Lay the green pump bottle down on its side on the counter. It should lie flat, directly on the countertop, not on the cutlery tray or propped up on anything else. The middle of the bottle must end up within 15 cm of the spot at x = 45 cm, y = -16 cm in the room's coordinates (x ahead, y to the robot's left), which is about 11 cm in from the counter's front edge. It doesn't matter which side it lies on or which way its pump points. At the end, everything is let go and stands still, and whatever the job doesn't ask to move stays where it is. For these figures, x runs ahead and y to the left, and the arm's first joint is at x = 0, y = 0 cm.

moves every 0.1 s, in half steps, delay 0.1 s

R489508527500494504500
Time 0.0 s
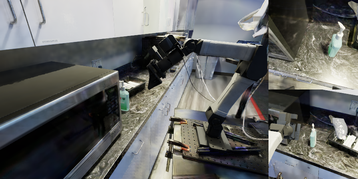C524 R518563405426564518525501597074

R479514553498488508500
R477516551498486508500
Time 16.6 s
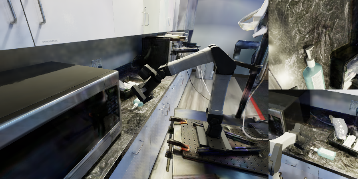C524 R510596437451579537441439553063

hold
hold
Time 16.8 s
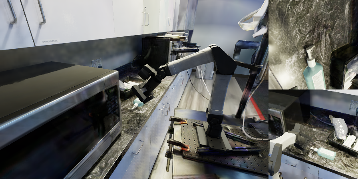C524 R510596437451579537441439553063

hold
hold
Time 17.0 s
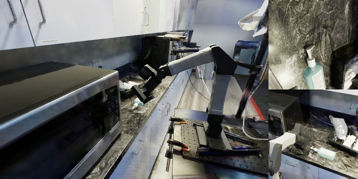C524 R510596437451579537441439553063

hold
hold
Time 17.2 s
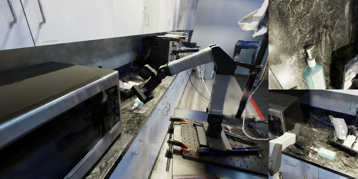C524 R510596437451579537441439553063

hold
hold
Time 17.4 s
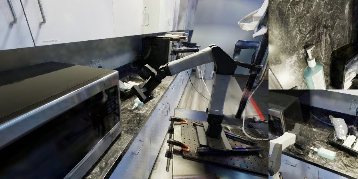C524 R511596437451579537441439553063

hold
hold
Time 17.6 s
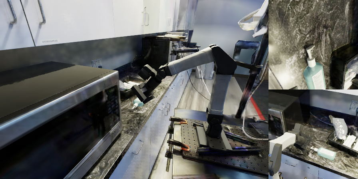C524 R511596437451579537441439553063

hold
hold
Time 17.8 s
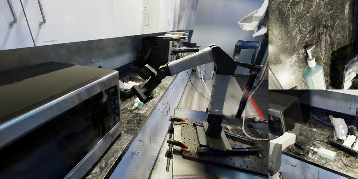C524 R511596437451579537441439553063

hold
hold
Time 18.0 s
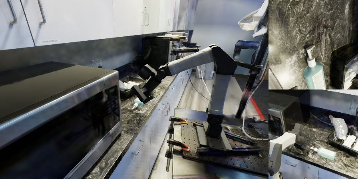C524 R511596437451579537441439553063

done
